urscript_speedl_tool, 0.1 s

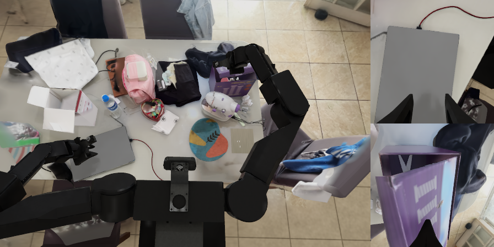R 221 915 602, -5 94 32, -13 -33 94, 0. L -410 962 199, 38 90 20, 48 -1 -88, 34. Camera 1172, 0 95 32, 100 0 0

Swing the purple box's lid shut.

speedl(in_tool([0.007, -0.039, 0.034, 0.00, 0.00, 0.00]), a=5) # right
rq_move(255) # right
speedl(in_tool([0.000, 0.000, 0.000, 0.00, 0.00, 0.00]), a=5) # left
rq_move(168) # left
